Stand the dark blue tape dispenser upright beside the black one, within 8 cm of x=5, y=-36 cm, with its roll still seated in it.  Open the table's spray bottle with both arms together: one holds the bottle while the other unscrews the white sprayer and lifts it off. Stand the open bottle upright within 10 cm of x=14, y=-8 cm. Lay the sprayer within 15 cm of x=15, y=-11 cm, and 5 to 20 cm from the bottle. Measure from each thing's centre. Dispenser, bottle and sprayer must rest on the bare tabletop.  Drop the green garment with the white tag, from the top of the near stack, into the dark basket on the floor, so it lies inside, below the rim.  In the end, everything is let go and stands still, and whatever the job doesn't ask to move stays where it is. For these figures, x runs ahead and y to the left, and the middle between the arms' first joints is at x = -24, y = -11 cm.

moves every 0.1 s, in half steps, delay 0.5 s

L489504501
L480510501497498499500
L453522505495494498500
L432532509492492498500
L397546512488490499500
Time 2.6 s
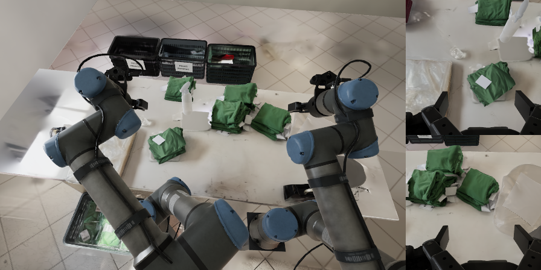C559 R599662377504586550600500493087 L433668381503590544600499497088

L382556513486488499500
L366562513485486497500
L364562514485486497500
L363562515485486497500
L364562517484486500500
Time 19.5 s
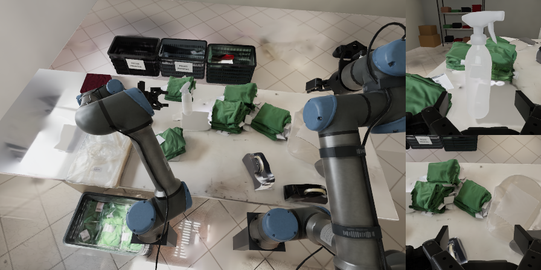C559 R607640381504586550600500493087 L457735451597521511512500401088

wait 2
L512504501
L522508502
L548516506
L566522508
L589522509
L596516510
L587506510
L568500509
L547496507
L536496503
L519496501
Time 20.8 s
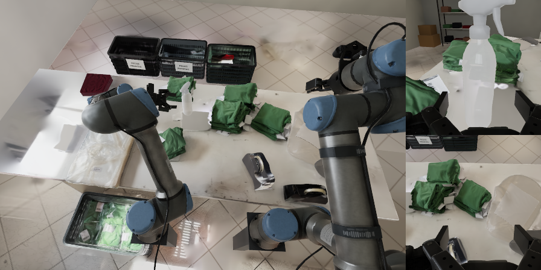C559 R607640381504586550600500493087 L470740452597520511512499401088

L507496501
L501494502
L501494502
L501494502
L501494502
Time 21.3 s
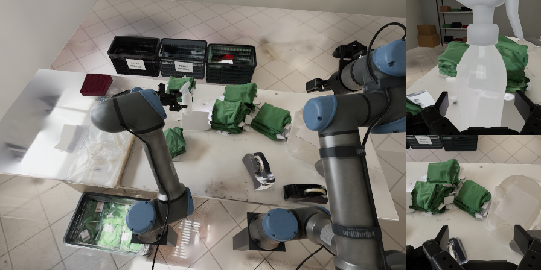C559 R607640381504586550600500493087 L483741453597520511512499401088

hold
hold
hold
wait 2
R500500500500500500467 L500500500500502500460
R500500500500500500467 L500500500500502500460
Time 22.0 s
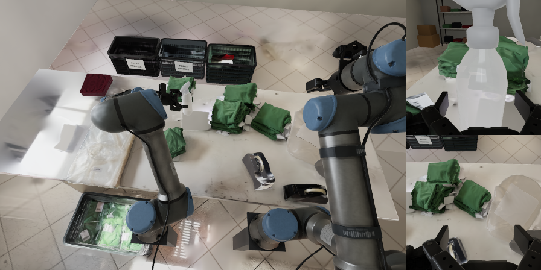C559 R607640381504586550600500493087 L483740453597521511512500401088

R500500500500500500469 L500502500500500500460
R500500500500500500487 L499504498500500500460
L499502498500500500460
L499502498500502500460
L501492497498500501460
L502482495498500501460
L505452488
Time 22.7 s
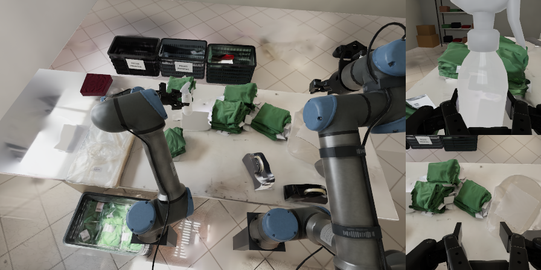C559 R607640381504586550600500493054 L484740454597521511511500401058

L508426485
L514398467500504500490
L521386455
R490506499498502501500 L535398426
R479512500496504502500 L544418408502502499490
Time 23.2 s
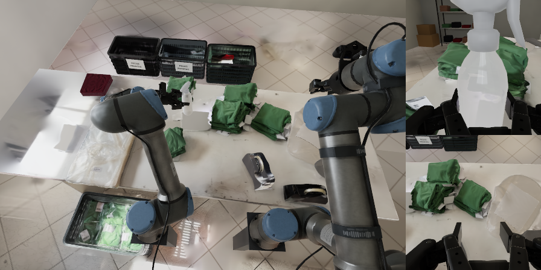C559 R607640381504586550600500493054 L484737453597521511512499401057

R451530497490510503500 L556454384502504499490
R430542497487516505500 L559474373
R399560493481522508500 L565492363
R383570493478526510500 L564494366501504502490
R368578491475528509500 L564498366
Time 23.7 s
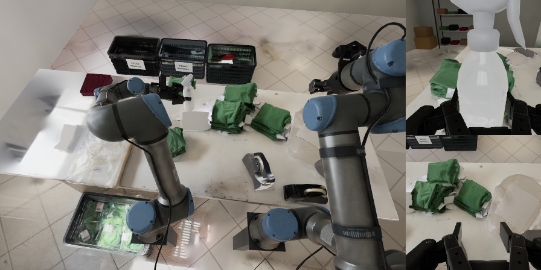C559 R606640381504587549600500492054 L489716443597521510510499400057

R366582492475528509500 L564498366
R365582493475528509500 L560504368500502500490
R364582492473530510500 L560506375
R364582492473530510500 L546532400500504500490
R364582492473530510500 L538552418
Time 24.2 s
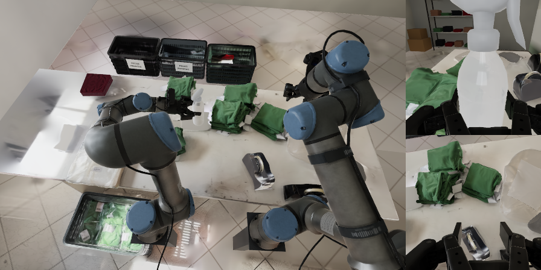C559 R586652380506593537597503477054 L503712413598521507507500400057

R366584492473528510500 L523586447
R367586494473530510500 L519602460500502500490
R371588497483520507500 L511596478
R375590499491512505500 L508578485
R395580500 L503552494
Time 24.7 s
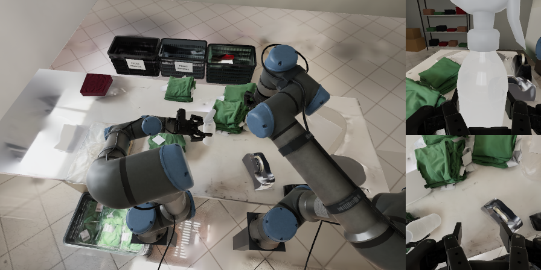C559 R555671378505599515589503454054 L516715385598521505505500400057

R413570499 L503538496
R443548499 L500524500
R462532500 L499522498
R485514501 L500514500
R491506500 L500506500
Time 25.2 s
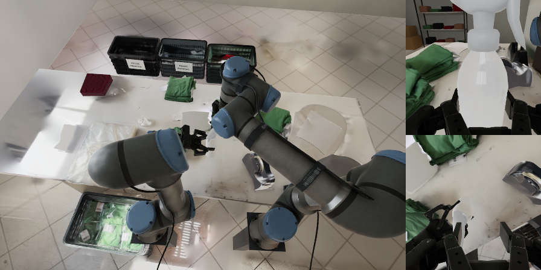C559 R525691378500600501580500440054 L519735378598521504504500400057

hold
hold
hold
hold
R500508500500500500490
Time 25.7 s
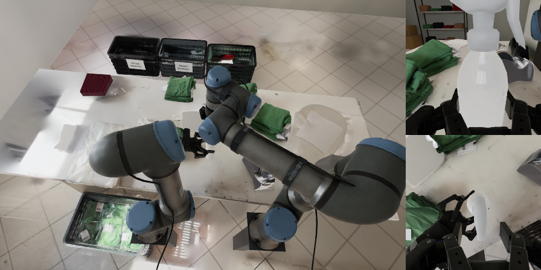C559 R515700378500600500580500439054 L519740378598521505505500400057

R503516501500498500490
R504538500499496498491
R506552499499494498500
R504560500
R504556500
R503544501
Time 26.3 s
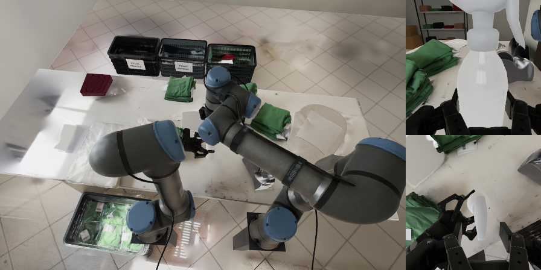C559 R514700378500600500580500440049 L519740378598521505505500400057

R503532501
R503514501
R503506501
hold
hold
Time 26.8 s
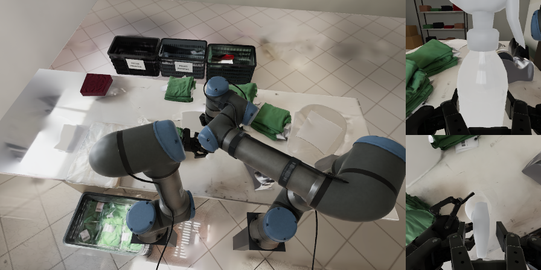C559 R515711378500600500581500442045 L519740378598521505505500400057

R502500499500500500460
R502500499500500500460
R502500499500500500460
R500500500500500500474
R500498500500500500478
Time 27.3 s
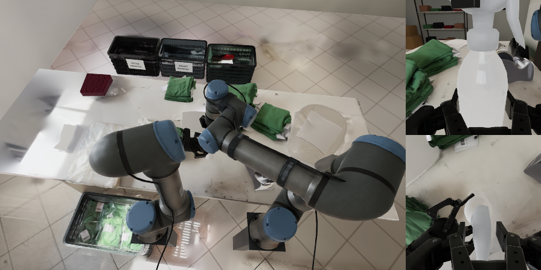C559 R515714378500600500581500442045 L519740378598521505505500400057

R500498500500500500478
R500498500500476500478
R500500500500452500490
R500500500500410500490
R500500500500386500490
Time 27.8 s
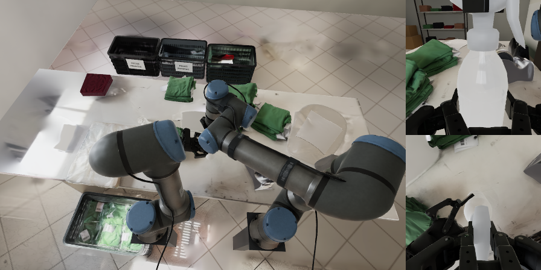C559 R515714378500600500581500442021 L519740378598521505505500400057

R498498501500370500490
R498498501500370500490
R498496501500370500490
R497492499500370500490
R497488499498370501490
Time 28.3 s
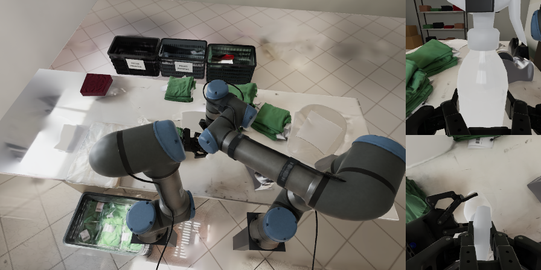C559 R516714378501600500597499476021 L519740378598521505505500400057

R497484499498370501490
R498482501498374501490
R498480501501378502490
R497478499501404502490
R497476499501428502490
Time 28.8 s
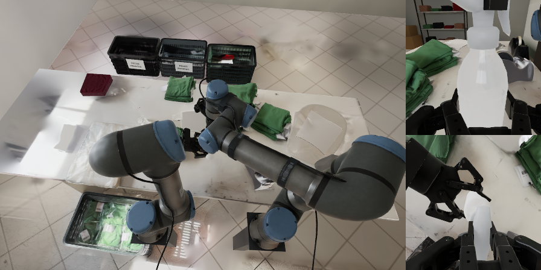C559 R516714378501600500569499572021 L519740378598521505505500400057

R497478499500468500490
R496478502500486500490
R496486502
R496492500
hold
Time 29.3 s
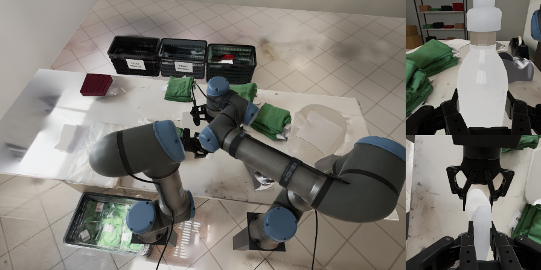C559 R516710378500600500485500599021 L519740378598521505505500400057

hold
hold
hold
R509498504500504500490
R519498510500506500490
